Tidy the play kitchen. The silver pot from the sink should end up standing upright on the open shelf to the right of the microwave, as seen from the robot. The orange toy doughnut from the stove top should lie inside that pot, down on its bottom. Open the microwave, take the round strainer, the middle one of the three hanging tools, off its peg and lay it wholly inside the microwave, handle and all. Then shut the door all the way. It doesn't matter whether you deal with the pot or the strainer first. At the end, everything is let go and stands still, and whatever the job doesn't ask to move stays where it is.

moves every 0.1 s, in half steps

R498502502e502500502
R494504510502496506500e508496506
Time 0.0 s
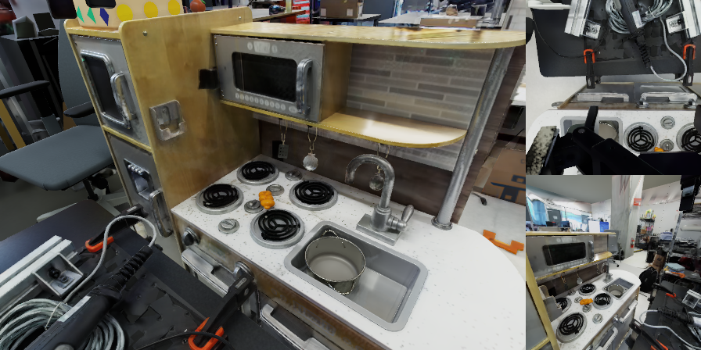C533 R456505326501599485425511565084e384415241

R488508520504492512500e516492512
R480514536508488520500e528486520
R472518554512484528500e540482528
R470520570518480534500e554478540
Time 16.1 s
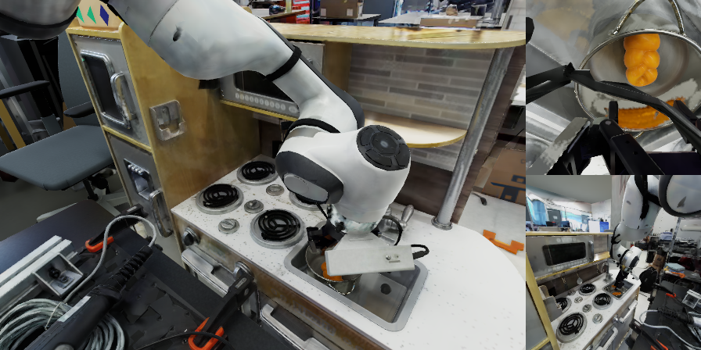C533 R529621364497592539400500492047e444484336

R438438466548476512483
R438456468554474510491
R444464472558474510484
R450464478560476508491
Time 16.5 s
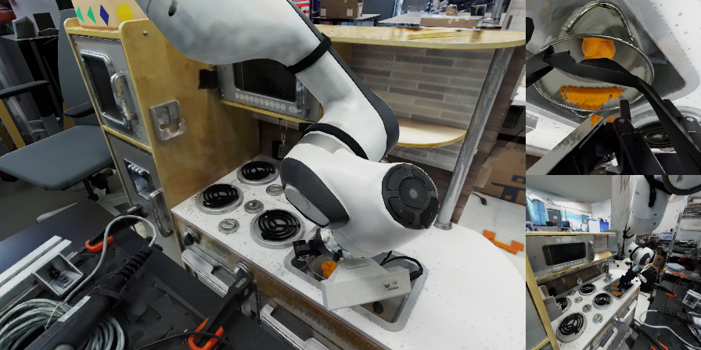C533 R518617358483580557403496477028e449476331

R474470490546486504493
R496474498530494500500
R510480508518500498500
R512482516510502498500
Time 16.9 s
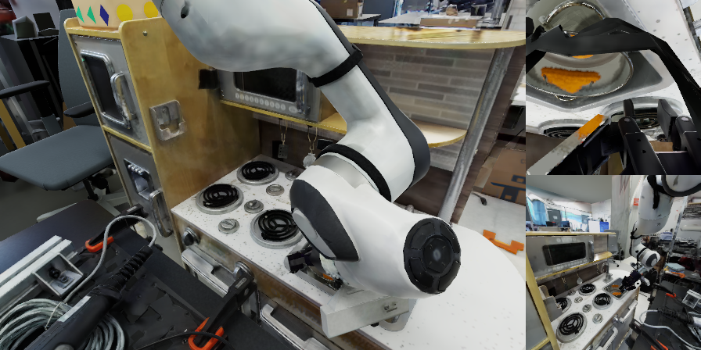C533 R514614356478572566404498471024e455475327

R512486514508502498500
R514490510506504498500
R514494502504504498500
R510496498
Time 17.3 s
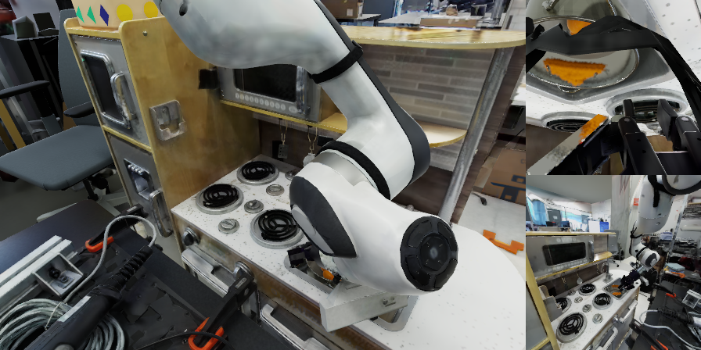C533 R515613358479570568404499472024e455474327

R508498496
R506500494
R504502494
R502504496
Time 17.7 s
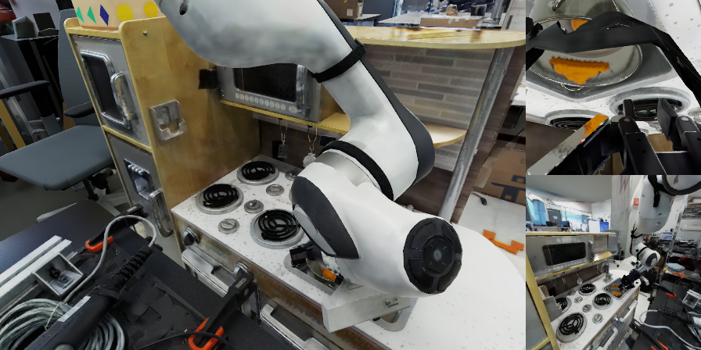C533 R516612357480570569404500472024e455474327

R500504498
R498506500
R498506500
R498506500
R500504500
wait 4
R500526510500502500500
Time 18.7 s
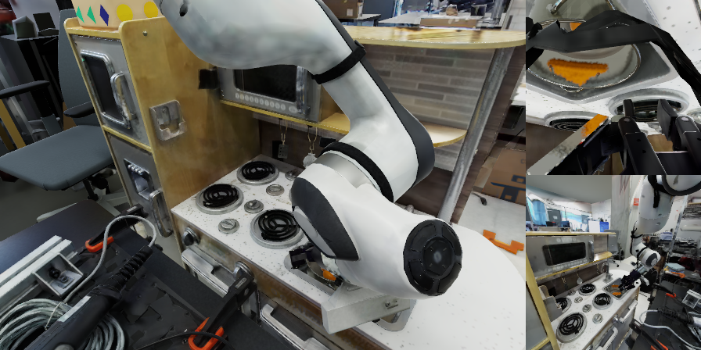C533 R516613357480570569404500473024e455475327

R500550520500504500500
R498566522
R498574524500504500500
R502568518
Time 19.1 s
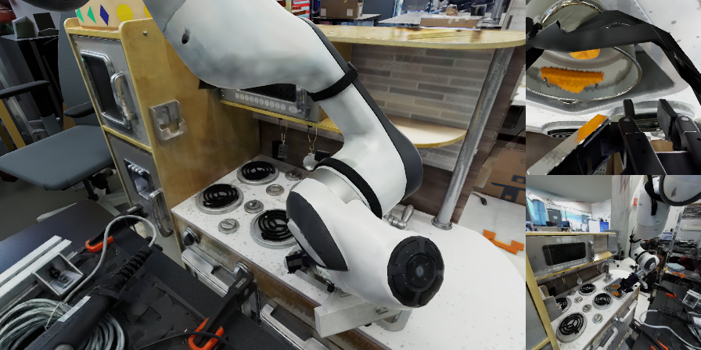C533 R514620360481569570403499474024e455480328

R506556514e498554508
R512548512e498548506
R512542512
R508530508
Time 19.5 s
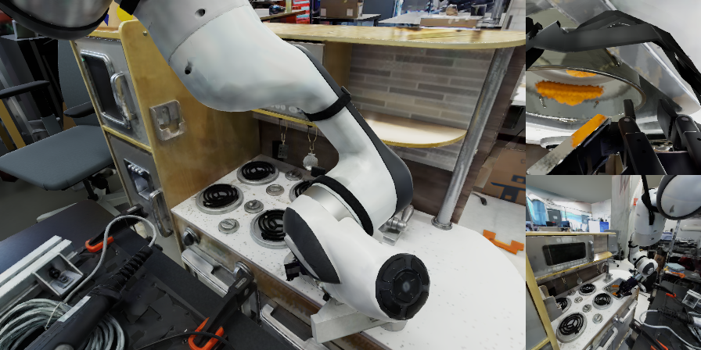C533 R514626361482569570403500475024e454486329

R508520506
R508510504
R508506502
R508504500496502500475
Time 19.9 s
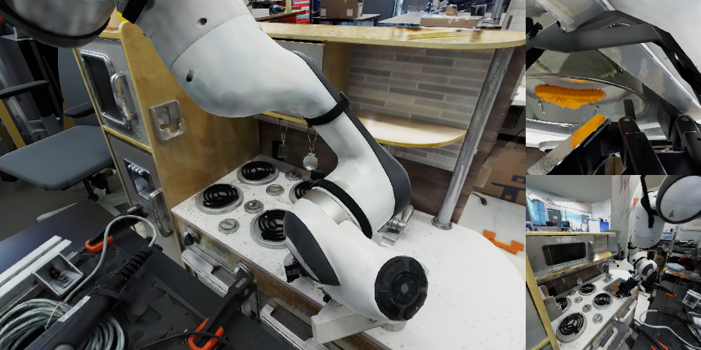C533 R514627362482569570403500474023e454488329

R508504500496502500475
R506506500496502502478
R504506500496502502488
R500506500498502502493
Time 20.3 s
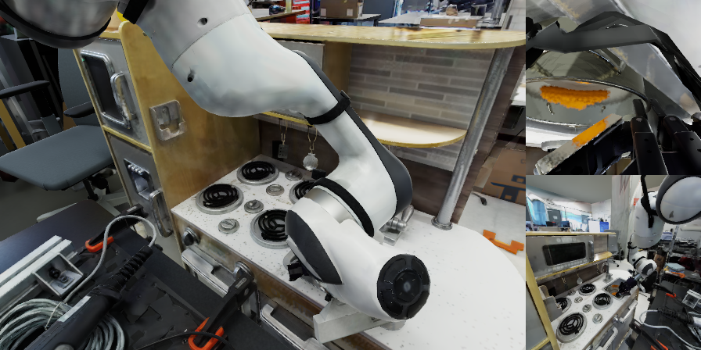C533 R515627362482569570403500475007e454488329

R500506498498502502493
R498506498498502502493
R498506498
R498506498
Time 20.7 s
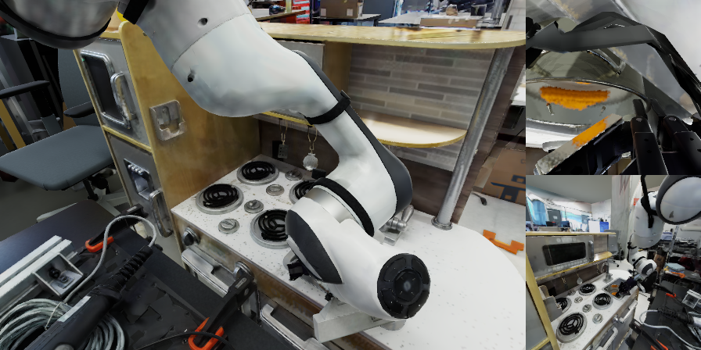C533 R515627362482569570403500475007e454488329

R498506498
R498506498
R498506498
R498506498
R498506498
R498506498
R498506498
R498506498
R498506498
R498506498
R498506498
R498506498
R498506498
R498506498
R498506498
R498478498
R498452498
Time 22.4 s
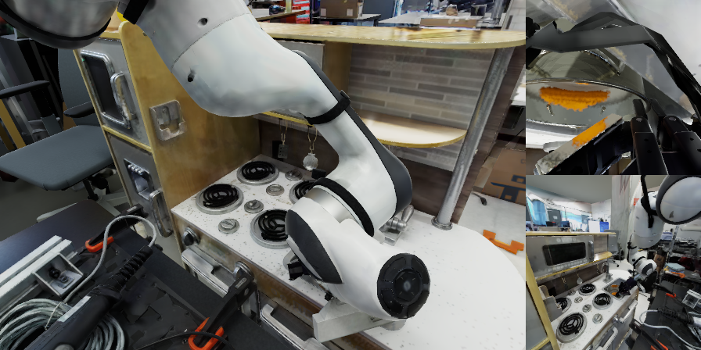C533 R515627362482569570403499476007e454487330

R498412498
R498376498
R494334500e452370510
R488306500e442350504
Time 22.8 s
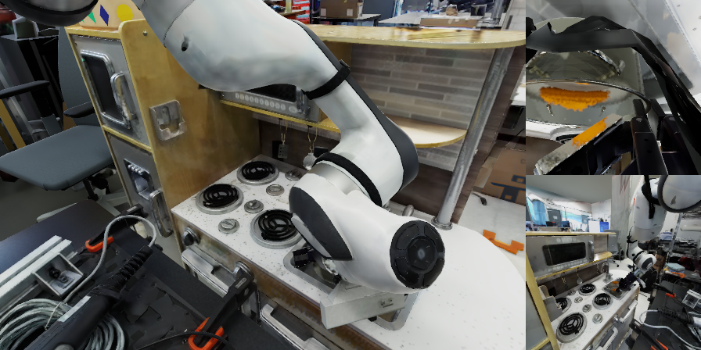C533 R518617362483572567403499476007e451480330

R478290500508500500493
R466286498510502504493
R460290496514504506493
R456294492516506506493
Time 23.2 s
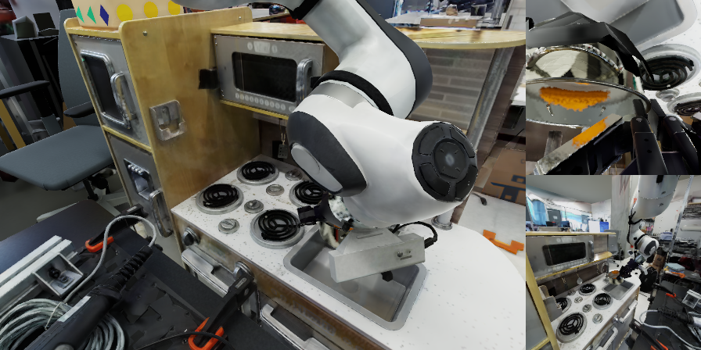C533 R520595362485573566403501477007e444465331

R454296490518506506493
R452298490518506508493
R454300494520506508493
R456302498520506508493
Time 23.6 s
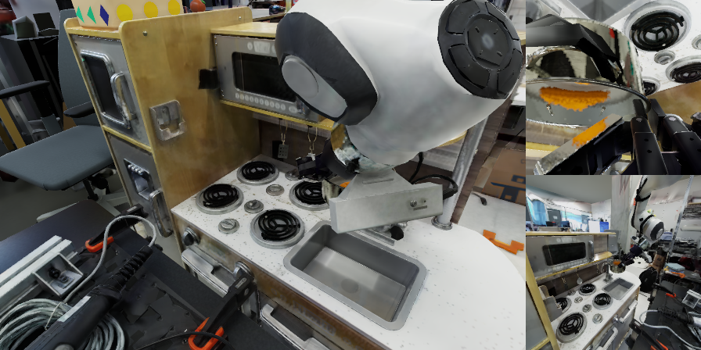C533 R520568361487572569402501481007e436445325

R470320516518504506493
R484336532516502506493
R486386530514500506493
R482430518512500504493
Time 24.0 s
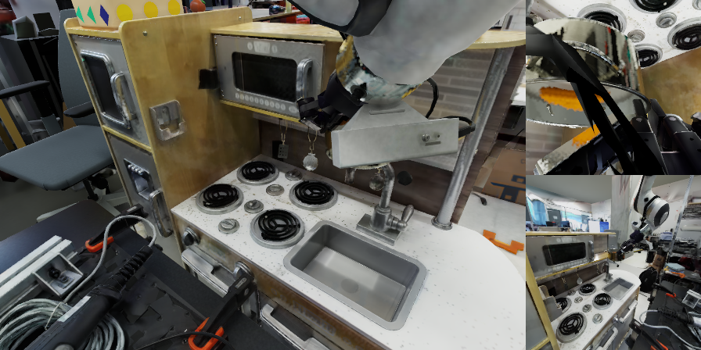C533 R520548365488568572401501483007e430434318

R480462506508498504493
R480478498506498504493
R480480498506498504493
R480478498506496502493
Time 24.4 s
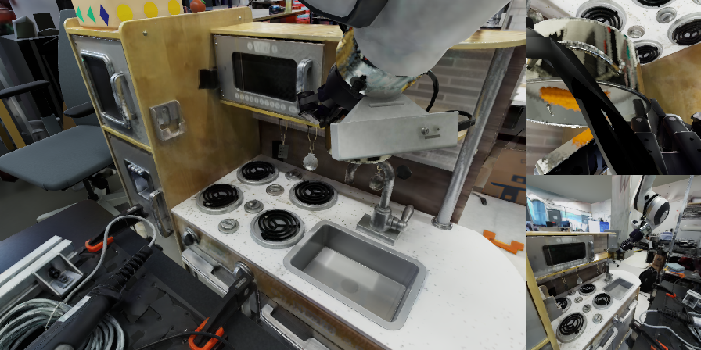C533 R520547365488568572401500483007e430433317

R482478498506496502493
R484480498506498502493
R486482498506498502493
R490488498
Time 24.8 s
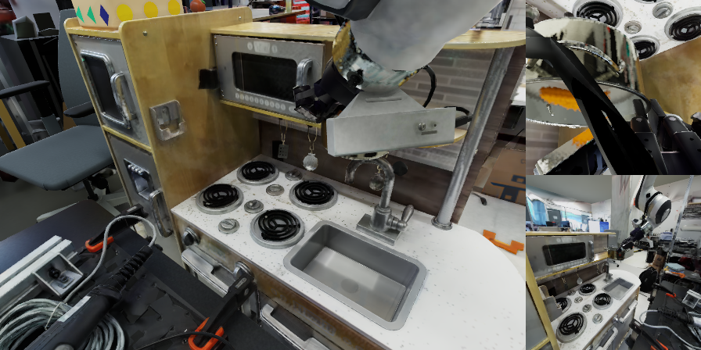C533 R518544365487567573401499483007e430431315

R494496500
hold
R500504500
R502504500
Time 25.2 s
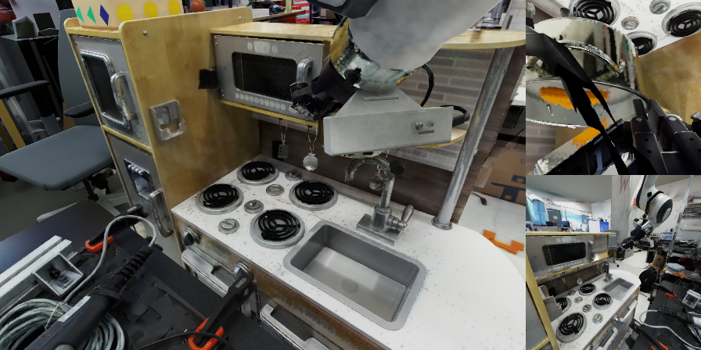C533 R517543365486566574402499482007e429430314

R504506500
R504506500
R504506500
R504506500
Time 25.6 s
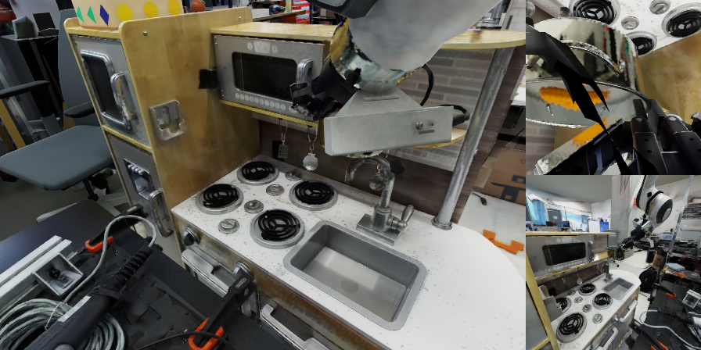C533 R517543365486566574402499482007e429430314

R504506500
R504504500
R504502500
R504500502
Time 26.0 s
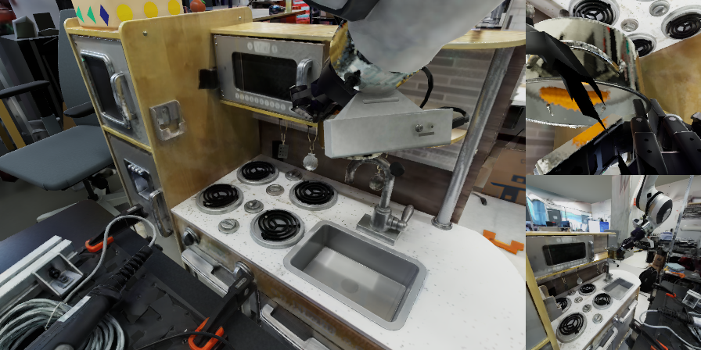C533 R517544365486566574402499482007e430431314

R506498502
R506498502
R506498502
R504498502
R504498502
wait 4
R522502528
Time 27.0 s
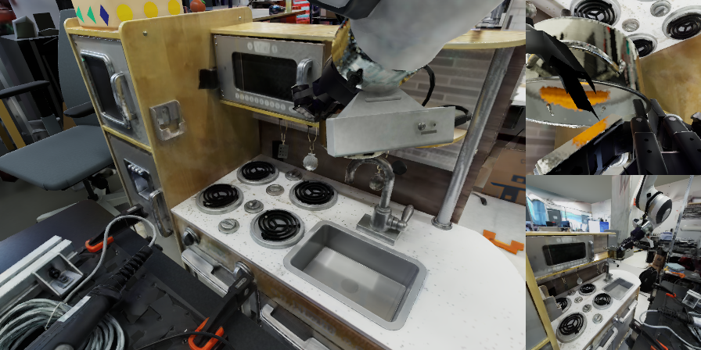C533 R518544365486566574402500481007e430432315

R546502554
R566506578
R576512592
R578520596
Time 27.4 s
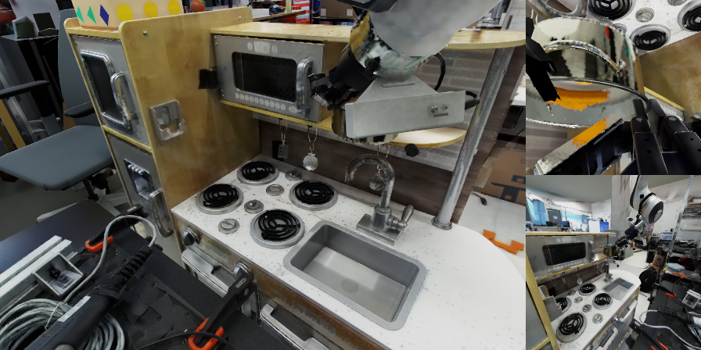C533 R526542375487565575402501481007e433437319

R580522598
R578524592
R576524588
R560530566496502502493
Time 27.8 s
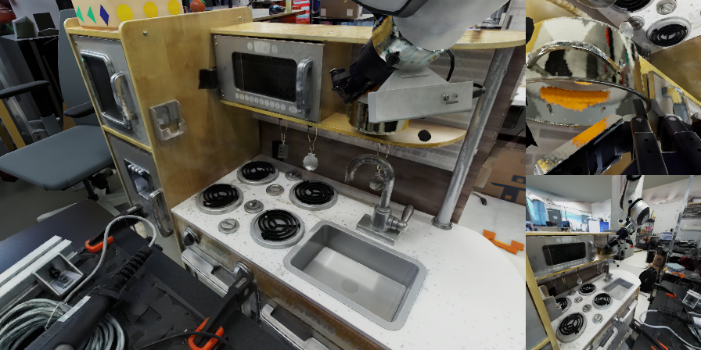C533 R536545387487566574402501481007e439446324

R544536548494502502493
R526530530494502502493
R516518518
R510508514
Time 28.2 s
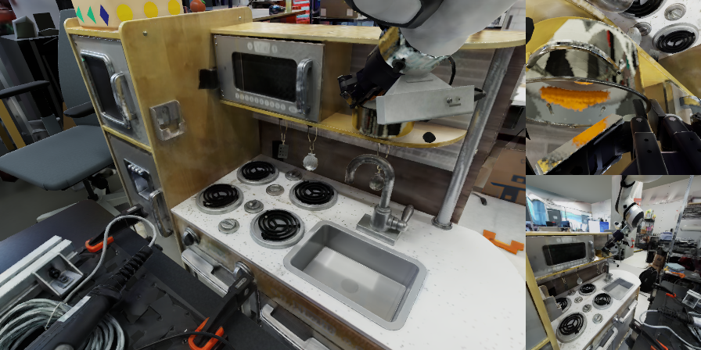C533 R539549391486569571402501480007e442452326

R508500510
R508498508502506504521
R506498506502506504521
R506500506502504502520
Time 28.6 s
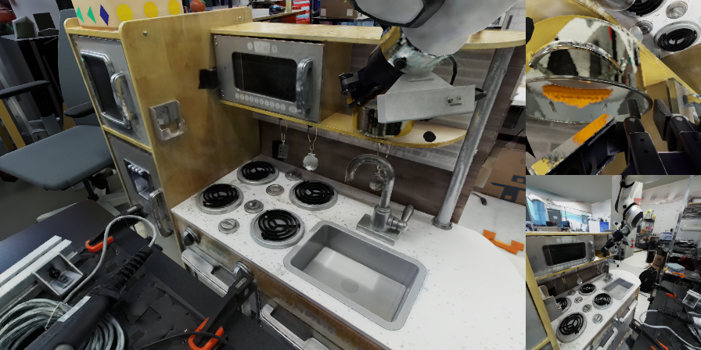C533 R540549391486568572402500481021e442453326

R502502504502502502511
hold
hold
hold
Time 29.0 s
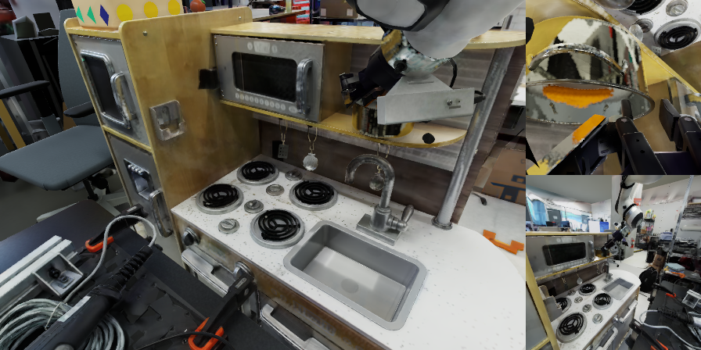C533 R540549392486567573402499481028e443453326

hold
hold
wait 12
R502478478
R504456456
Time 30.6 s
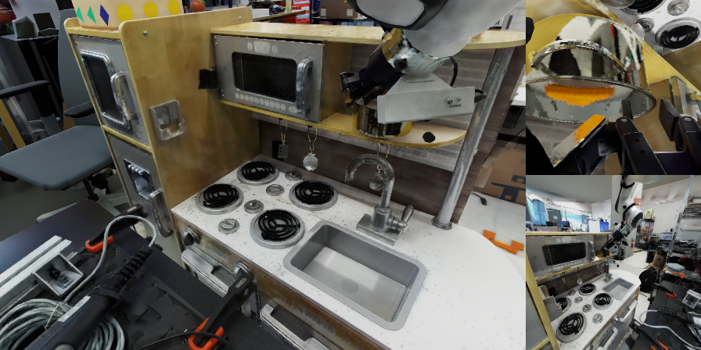C533 R541548392486567573402500482028e442452326

R478442428492506498500
R446436404484512498500
R402440398474520500500
R368448404468528502500
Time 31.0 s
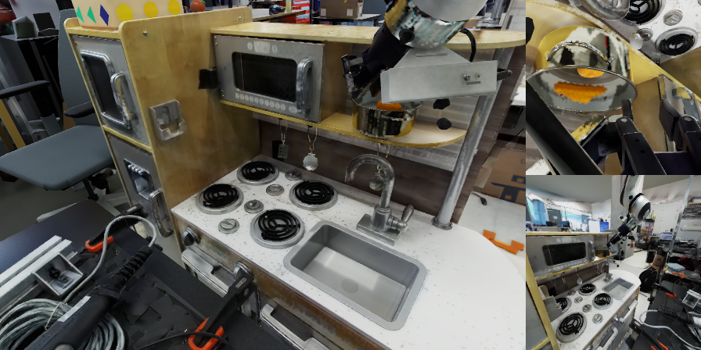C533 R538540380493573568401501489028e434442323

R358460438466538506500
R364470468464546508500
R386478502464552510508
R412482522464556512508
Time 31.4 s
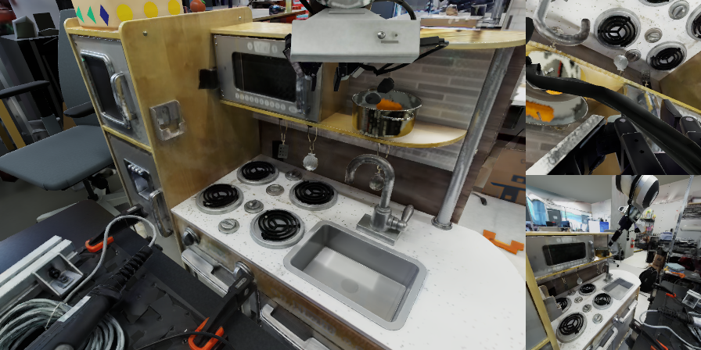C533 R519536378504584554401496512033e413431319

R434480534464558510510
R452478536464560508500
R464478538462560506508
R472478542460560504500
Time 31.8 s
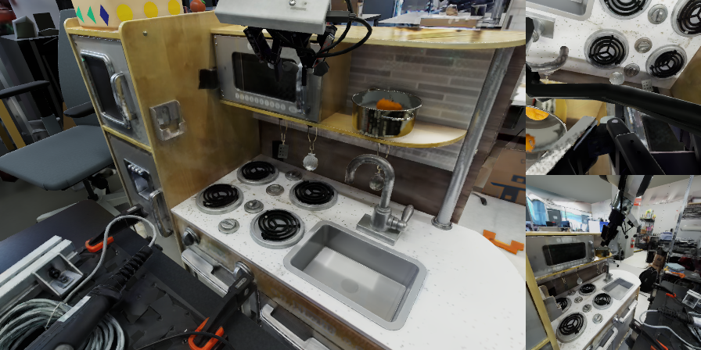C533 R507535385509592538409492541043e399432321

R500490560464552500500
R522502576470542498500
R546514574478526498500
R562526570482514498500
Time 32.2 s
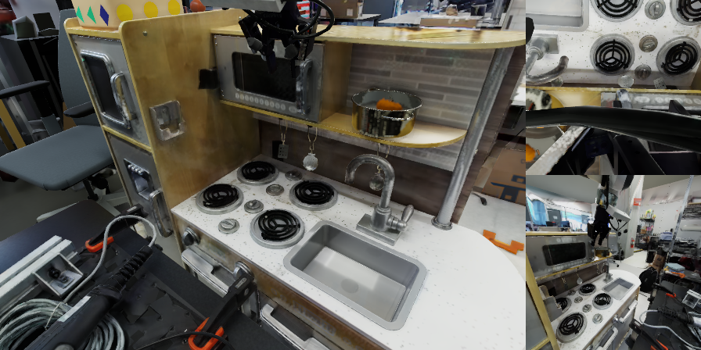C533 R506535396514595526419496558044e394441328

R568526556486506498500
R564520548488502500500
R546510534492500500500
R528502526494500500500
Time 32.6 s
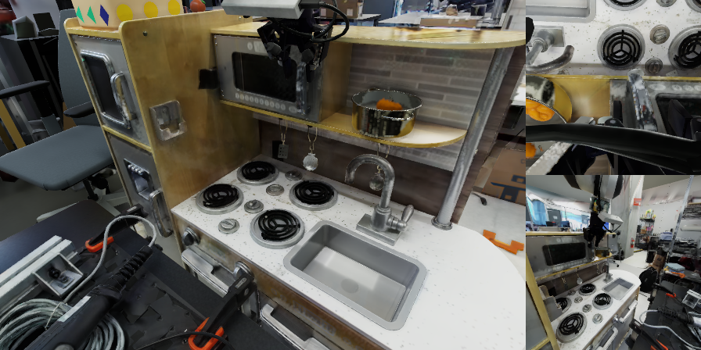C533 R514539401516596523420498560044e400448334

R514498516494500500500
R504498514
R502498510494498502500
R502498508494498502500
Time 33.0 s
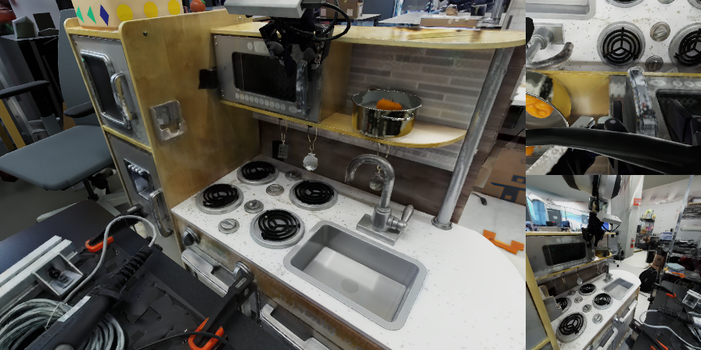C533 R514539403515596523420498560044e401450335

R506498504494498500460
R508498500494500500460
R508498496496500498460
R504496496498500498468
